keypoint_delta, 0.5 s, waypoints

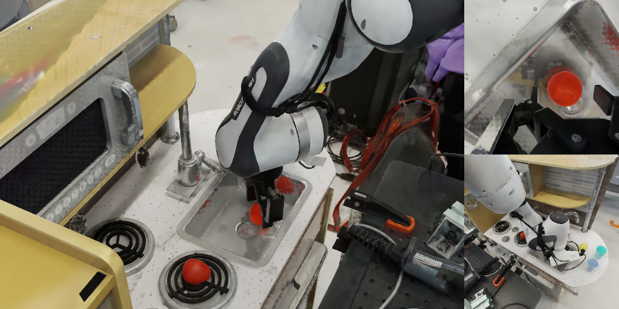R 57 860 796, -1 100 -3, 35 -2 -94, 77. Camera 816, 0 66 75, 100 0 0

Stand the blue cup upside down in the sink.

R496395508514491521540503543
